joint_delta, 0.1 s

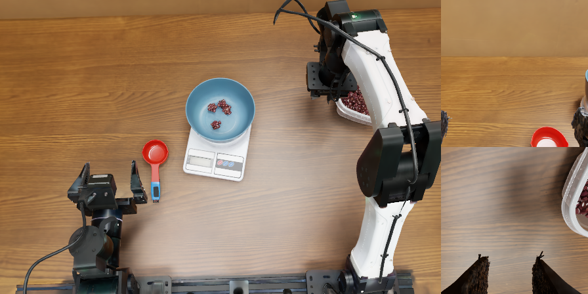R joints 6 124 114 -82 1 11, 420 -208 139, 1 -2 -100, -6 -100 2, 29. L joints 3 2 1 -5 2 1, 245 256 186, 99 2 -11, 2 -100 -1, 94. Camera 26 31 913, 33 0 -94, -3 -100 -1

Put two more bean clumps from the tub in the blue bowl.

R448484490510485499501
